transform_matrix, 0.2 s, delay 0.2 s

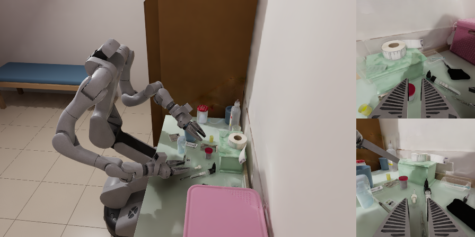R 418 -241 78, 79 52 -32, 55 -83 0, 46. L 502 -78 157, 74 -38 -55, -46 -89 0, 31. Camera 490 -1305 1122, -8 82 -56, 99 10 0
right matrix: 0.267 0.553 0.789 0.418 0.175 -0.833 0.525 -0.241 0.948 -0.002 -0.320 0.078; gripper: 0.046
left matrix: 0.489 -0.457 0.743 0.502 -0.249 -0.890 -0.383 -0.078 0.836 0.002 -0.549 0.157; gripper: 0.031

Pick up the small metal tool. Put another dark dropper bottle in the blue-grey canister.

right matrix: 0.261 0.545 0.797 0.417 0.173 -0.838 0.517 -0.250 0.950 0.003 -0.312 0.067; gripper: 0.047
left matrix: 0.488 -0.461 0.741 0.524 -0.255 -0.887 -0.385 -0.122 0.835 -0.001 -0.550 0.144; gripper: 0.033
